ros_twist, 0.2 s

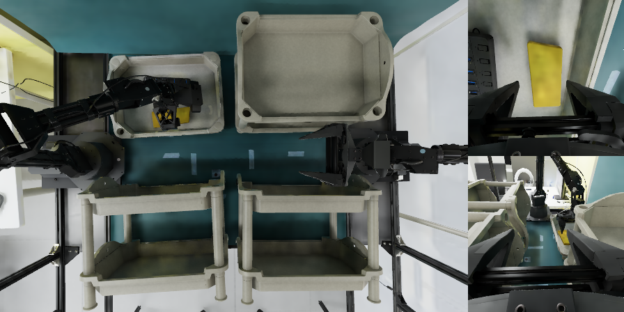R 2 -179 292, 2 100 2, 100 -2 3, 74. L 163 189 58, -3 -2 -100, -99 -12 3, 71. Camera -14 5 857, 3 -3 -100, -2 -100 3

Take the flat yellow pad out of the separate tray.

right_twist: {linear: {x: 0.000, y: 0.000, z: 0.000}, angular: {x: 0.00, y: 0.00, z: 0.00}}
right_gripper: {position: 0.074}
left_twist: {linear: {x: -0.011, y: 0.009, z: -0.017}, angular: {x: 0.07, y: 0.07, z: 0.03}}
left_gripper: {position: 0.072}
